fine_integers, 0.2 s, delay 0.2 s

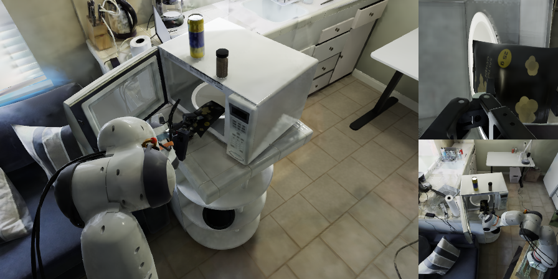R 740 -116 60, 61 -75 -26, -17 20 -96, 53. Camera -57 -133 864, 66 -2 -75, -3 -100 -1
73958,-11642,5992,-7466,20890,-15990,5301

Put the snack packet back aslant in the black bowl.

74700,-11173,9554,-7362,20417,-16478,2913
